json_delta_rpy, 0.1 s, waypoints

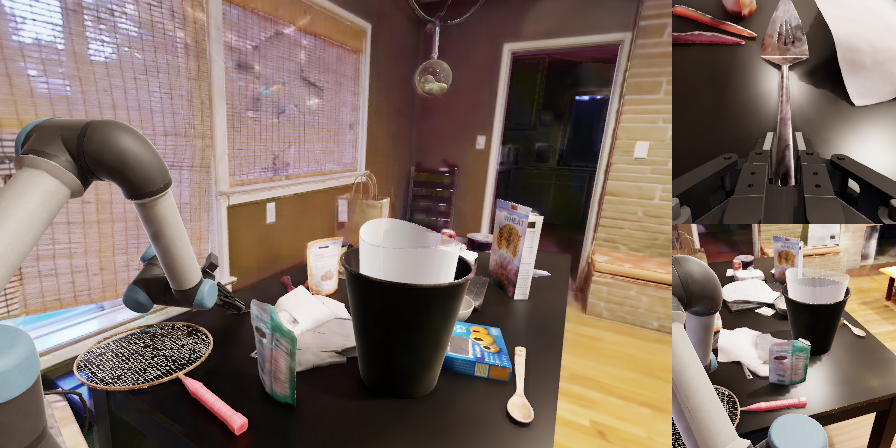R 564 350 21, 68 -35 -64, -45 -89 0, 15. Camera 8 -598 523, 70 68 -22, 71 -71 3

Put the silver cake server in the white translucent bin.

{"arm": {"position": {"x": -4.2, "y": 7.5, "z": 13.4}, "rotation": {"roll": 0.4, "pitch": 0.3, "yaw": 0.1}, "grip": 0.00}}
